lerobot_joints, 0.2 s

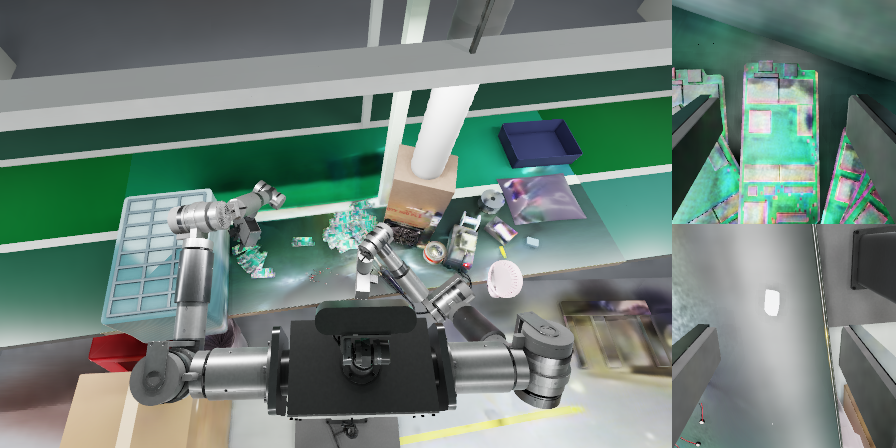R joints 138 -102 -126 -82 25 125 144, 337 -50 57, -1 1 -100, -100 9 1, 46. L joints -11 90 74 -59 -138 70 -146, 528 418 41, -25 42 -87, 89 45 -4, 48. Camera -100 49 1295, 49 -1 -87, -2 -100 0
{"right_j1.pos": 137.7, "right_j2.pos": -101.8, "right_j3.pos": -126.4, "right_j4.pos": -81.9, "right_j5.pos": 24.7, "right_j6.pos": 125.1, "right_j7.pos": 143.6, "right_grip.pos": 57, "left_j1.pos": -11.2, "left_j2.pos": 90.2, "left_j3.pos": 74.0, "left_j4.pos": -58.8, "left_j5.pos": -138.2, "left_j6.pos": 70.0, "left_j7.pos": -146.3, "left_grip.pos": 60}

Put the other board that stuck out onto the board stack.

{"right_j1.pos": 137.7, "right_j2.pos": -101.8, "right_j3.pos": -126.4, "right_j4.pos": -81.9, "right_j5.pos": 24.7, "right_j6.pos": 125.1, "right_j7.pos": 143.6, "right_grip.pos": 56, "left_j1.pos": -11.0, "left_j2.pos": 89.8, "left_j3.pos": 75.0, "left_j4.pos": -60.2, "left_j5.pos": -137.7, "left_j6.pos": 68.2, "left_j7.pos": -146.6, "left_grip.pos": 59}
